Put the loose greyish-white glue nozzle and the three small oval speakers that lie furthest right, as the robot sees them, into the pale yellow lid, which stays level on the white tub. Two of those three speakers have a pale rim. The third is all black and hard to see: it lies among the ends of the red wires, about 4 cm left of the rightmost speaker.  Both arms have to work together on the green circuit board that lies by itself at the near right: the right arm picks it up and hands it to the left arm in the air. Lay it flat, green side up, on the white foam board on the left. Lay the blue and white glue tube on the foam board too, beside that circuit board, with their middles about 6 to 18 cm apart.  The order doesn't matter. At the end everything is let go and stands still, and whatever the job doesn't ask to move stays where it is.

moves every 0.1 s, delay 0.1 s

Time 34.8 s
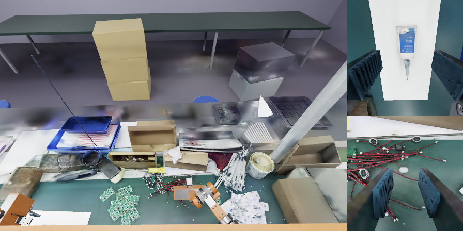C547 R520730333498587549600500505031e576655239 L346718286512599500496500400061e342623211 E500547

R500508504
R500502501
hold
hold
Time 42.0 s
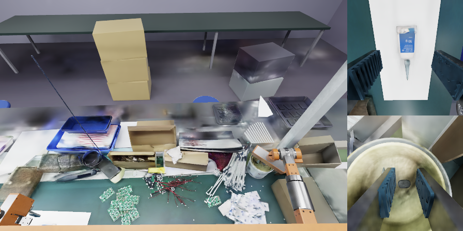C547 R630715362535587535571500430025e606653257 L346718286512599500496500400061e342623211 E500547

R484469487500495500500
R472468484500493500506
R461470483501492499506
R448485484500490500500
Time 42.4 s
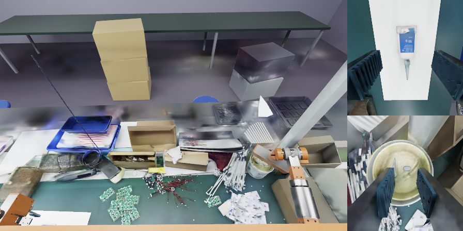C547 R619701356532587538577500436030e604654251 L346718286512599500496500400061e342623211 E500547

R439498486500489500500
R435505487500488500500
R433509487500487500500
R433509487500486500500
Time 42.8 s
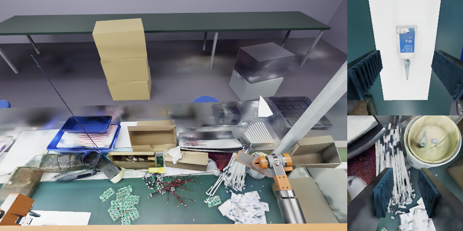C547 R593703350525587543587500451030e596656245 L346718286512599500496500400061e342623211 E500547

R433509487499486501500
R433509488499486500500
R433509488500486500500e473500489
R433509487500487500500e472499489
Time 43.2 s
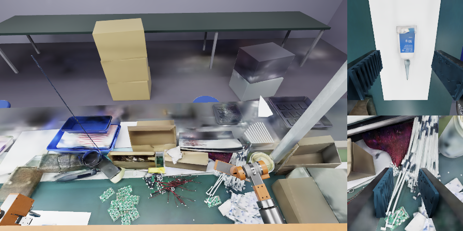C547 R565705345515586548595500470030e586656240 L346718286512599500496500400061e342623211 E500547

R433509486500487501500
R433508487500488501500
R434508487500489500500
R436512490500490500500
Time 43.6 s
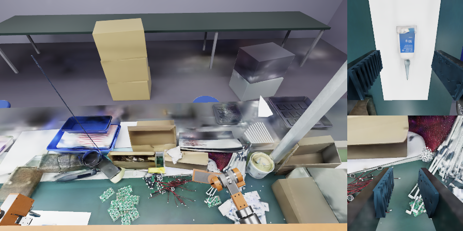C547 R538709339507587550599500487030e576655238 L346718286512599500496500400061e342623211 E500547

R439515494500492500500
R454525503499495500500
R466533511
R483535516
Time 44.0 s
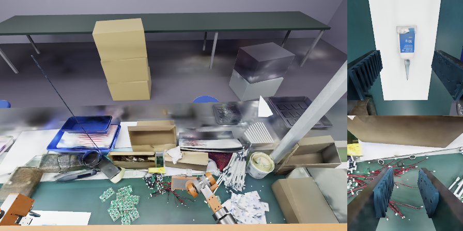C547 R518720339503587549600500495030e566653242 L346718286512599500496500400061e342623211 E500547

R494535519
R499525515
R501516510
R500507505
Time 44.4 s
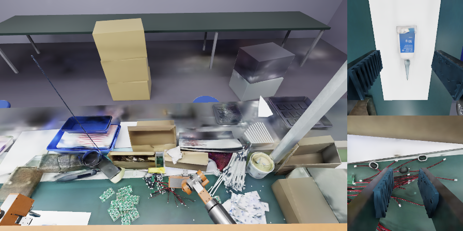C547 R516731345503587549600499495030e564652249 L346718286512599500496500400061e342623211 E500547

R500501501
hold
hold
R500507504
R500514507
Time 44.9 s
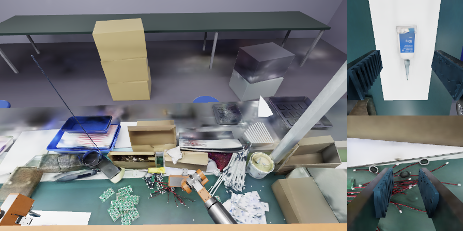C547 R516733346503587549600499495030e564651252 L346718286512599500496500400061e342623211 E500547

R501516507
R501515507
R501509505
R500504503
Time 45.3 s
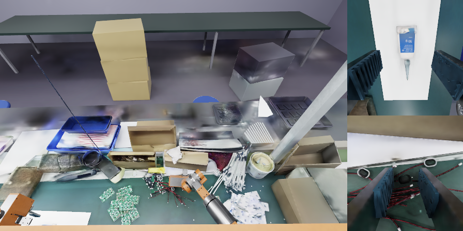C547 R516739349503587549600500495030e563650255 L346718286512599500496500400061e342623211 E500547

R499503502
R500502501
hold
hold
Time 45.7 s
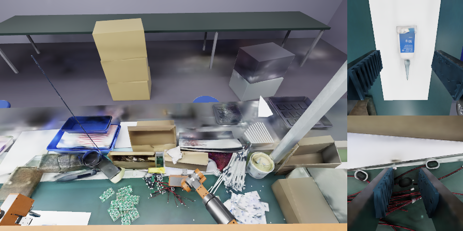C547 R516739349503587549600500495030e563650256 L346718286512599500496500400061e342623211 E500547

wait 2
R500501500500500500470
R500500501501500500470
R500500500500500500479
R500501500500500500485
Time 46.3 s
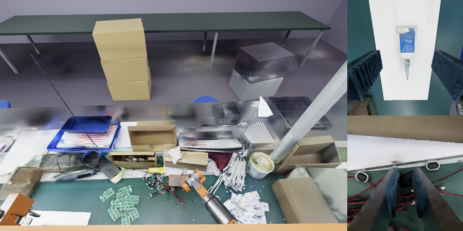C547 R516739350503587550600500495016e563650256 L346718286512599500496500400061e342623211 E500547

R500500501500500500485
R500500500500500500485
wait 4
R500493500
R500486500
R500475500500503500490
R500466500500504500490
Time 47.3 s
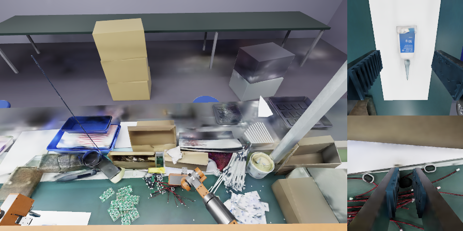C547 R517734350504587549600499493016e563650255 L346718286512599500496500400061e342623211 E500547

R505454501501506501490
R512448500501508500490
R526455501500509500490
R538463502500509501490
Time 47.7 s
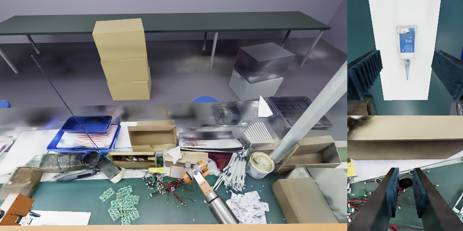C547 R521713350509587549598500483016e564651251 L346718286512599500496500400061e342623211 E500547

R553476501500510500490
R562486501501512500490
R566492501500513500490
R566494501500513500490
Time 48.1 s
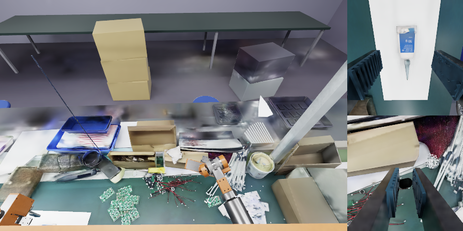C547 R546706351517587546594500466016e571653248 L346718286512599500496500400061e342623211 E500547

R566494502500513500490
R566494501500514500490
R566493502501513499490e518502500
R566494502500513499490
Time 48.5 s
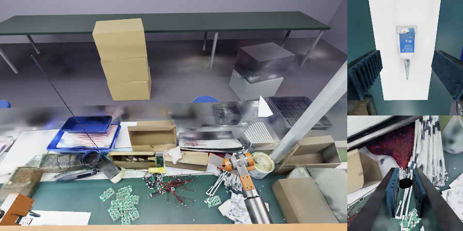C547 R574703352525587543586500448016e581655248 L346718286512599500496500400061e342623211 E500547

R565494501500512500490
R566493501500511500490
R566494501500510500490
R566494502500509500490
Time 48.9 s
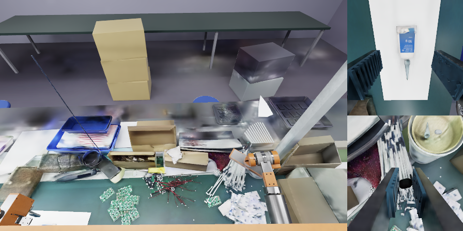C547 R601702352532587537576500435016e590655249 L346718286512599500496500400061e342623211 E500547

R560503505500507499490
R554512509500505499490
R539524511
R529531513
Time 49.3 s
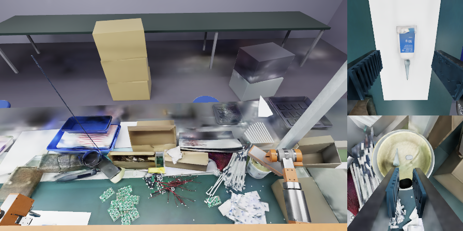C547 R624706356535587535571500429016e599655252 L346718286512599500496500400061e342623211 E500547

R518528510
R511521507
R507515506
R505512505
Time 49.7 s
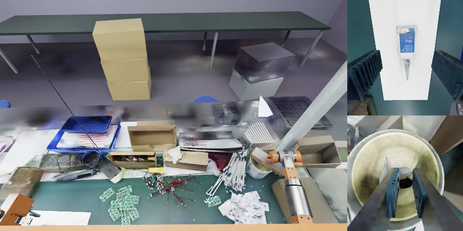C547 R628716359535587535571499430016e603654255 L346718286512599500496500400061e342623211 E500547

R503506503500501500514
R501502500500501500507
hold
hold
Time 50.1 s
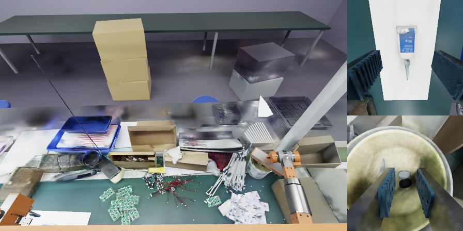C547 R628717360535587535571500429023e603654256 L346718286512599500496500400061e342623211 E500547

hold
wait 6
R498494498500499500500
R495488495500498500500
R490477491501496500500
